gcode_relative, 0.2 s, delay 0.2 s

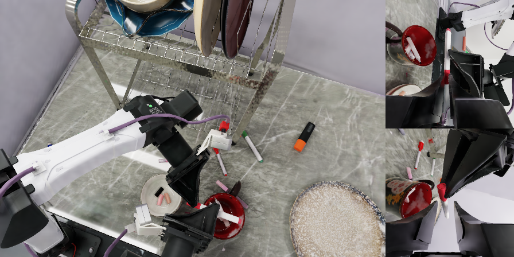R 198 -37 188, 94 1 -34, 34 -5 94, 38. L 211 -4 196, -46 -83 -33, -50 -6 86, 11. Camera 169 -9 760, 32 11 -94, 33 -94 0

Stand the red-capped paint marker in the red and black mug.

T1 G91 G1 X-0.2 Y0.8 Z-1.2 A0.3 B0.3 C0.1 S0.0
T2 G91 G1 X0.0 Y-0.3 Z0.7 A0.0 B0.0 C0.0 S0.0
